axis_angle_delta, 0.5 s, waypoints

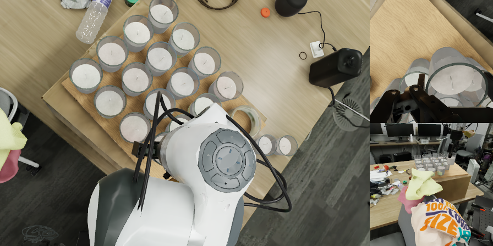R 480 -133 411, 9 -1 -100, 3 100 -1, 69. Camera 447 12 1114, 12 -25 -96, -1 -97 26

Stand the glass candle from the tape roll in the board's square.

position: -0.3 0.2 -6.1; rotation: 0.82 -0.57 0.00 0.8; gripper: 2.8
